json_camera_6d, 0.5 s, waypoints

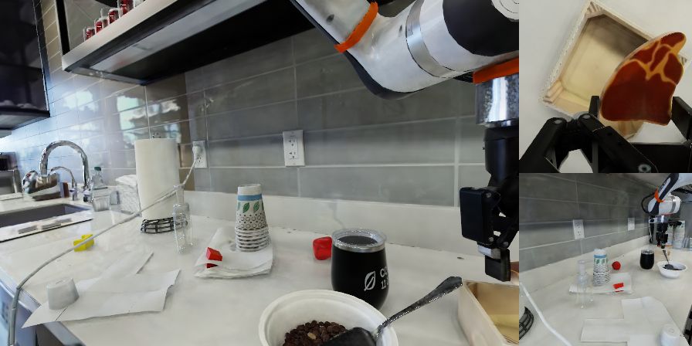R 305 111 290, 6 100 6, -99 6 -10, 66. Camera 268, -6 -99 -9
{"arm": {"position": [0.305, 0.111, 0.290], "rotation": [0.104, 0.053, -0.993, -0.993, 0.062, -0.101], "gripper": 0.066}}

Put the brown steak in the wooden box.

{"arm": {"position": [0.328, 0.130, 0.297], "rotation": [0.126, 0.086, -0.988, -0.990, 0.072, -0.120], "gripper": 0.026}}
